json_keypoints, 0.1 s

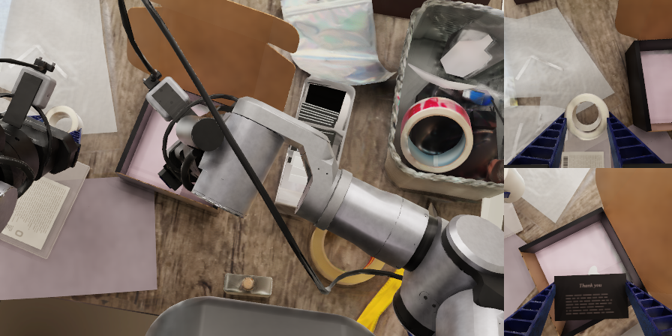R 386 102 87, 28 35 -89, 78 -62 0, 89. L 381 297 87, 56 -15 -82, -26 -97 0, 49. Camera 141 -13 1136, 20 3 -98, 13 -99 0
{"right": {"points": [352.5, 59.8, 193.6, 343.6, 136.0, 86.4, 429.1, 68.2, 86.6]}, "left": {"points": [314.5, 314.3, 184.9, 372.3, 263.8, 86.5, 390.0, 330.1, 86.8]}}

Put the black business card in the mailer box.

{"right": {"points": [358.4, 68.4, 162.7, 349.4, 143.3, 55.2, 434.0, 78.1, 55.7]}, "left": {"points": [314.7, 314.4, 185.0, 373.0, 265.6, 86.6, 389.8, 328.3, 86.9]}}
